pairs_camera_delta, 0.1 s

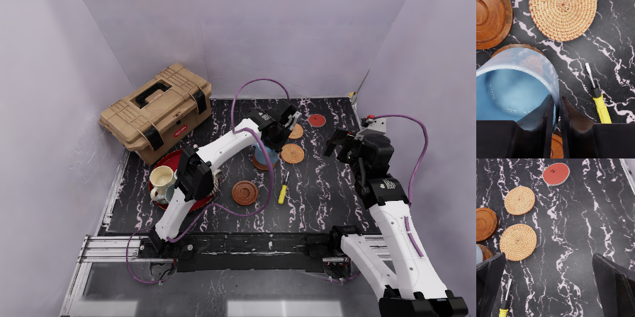R 351 -46 726, 15 -61 78, 97 23 0, 91. L 157 -38 851, 43 16 89, 75 48 -45, 5. Camera 852, -3 -51 -86

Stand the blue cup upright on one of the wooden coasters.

R: position x=+0 y=+0 z=+0 | L: position x=-2 y=+3 z=+5 rotation rx=-0.6 ry=-1.1 rz=+0.1 grip=-5
